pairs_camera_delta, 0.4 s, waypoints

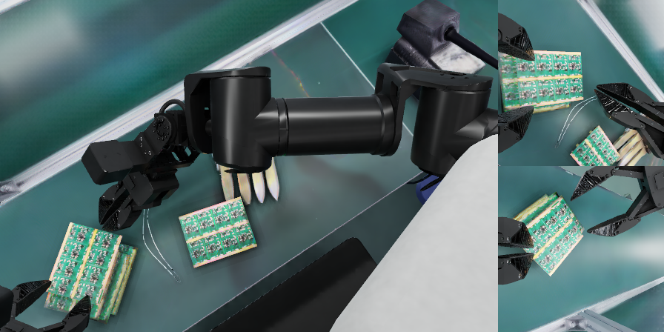R -239 94 760, -62 58 53, -54 -80 25, 5. L -291 202 728, 20 -29 94, 94 32 -10, 62. Camera 859, 0 -29 -96

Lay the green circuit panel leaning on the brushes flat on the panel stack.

R: position x=+120 y=-18 z=-13 rotation rx=+2.7 ry=+8.0 rz=+7.1 | L: position x=+70 y=-41 z=-6 rotation rx=-1.5 ry=+4.7 rz=+22.7 grip=+1
